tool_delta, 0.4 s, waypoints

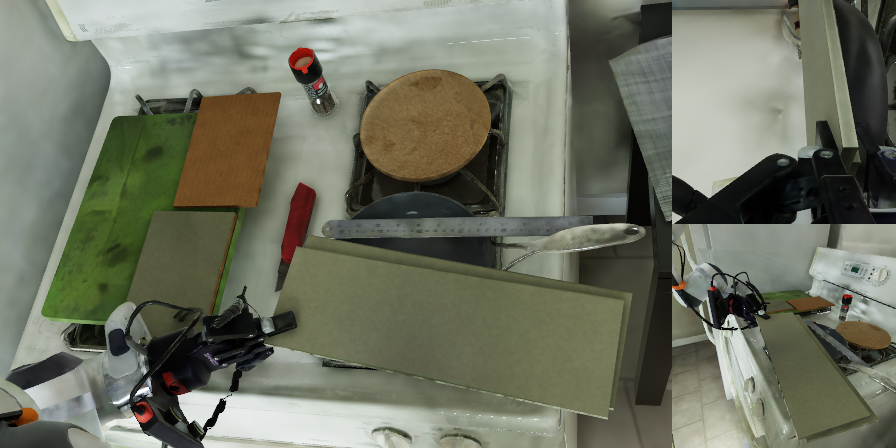R -295 805 343, 97 3 25, -3 100 2, 14. Camera 901, -24 84 49, 96 28 0

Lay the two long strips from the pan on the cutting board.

R493422483508494495486
